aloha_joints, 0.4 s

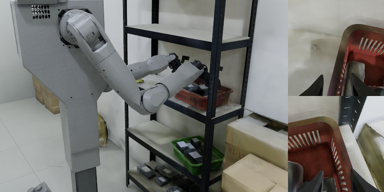R joints -31 -16 25 79 -54 -45 -44, 795 -188 546, 74 -12 -66, -16 -99 -1, 37. L joints 26 -6 -13 -79 34 46 -54, 768 105 550, 70 26 -67, 35 -94 0, 37. Torso joints -88. Base. Camera -372 -1420 1096, 45 83 -34, 88 -48 0
[0.447, -0.112, -0.235, -1.382, 0.593, 0.808, -0.936, 0.41, -0.537, -0.275, 0.435, 1.377, -0.943, -0.791, -0.768, 0.41, -0.088, 0.000, 0.000, 0.000]

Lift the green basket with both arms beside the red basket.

[0.442, -0.116, -0.233, -1.400, 0.594, 0.822, -0.948, 0.41, -0.533, -0.274, 0.435, 1.400, -0.948, -0.794, -0.799, 0.41, -0.088, 0.000, 0.000, 0.001]
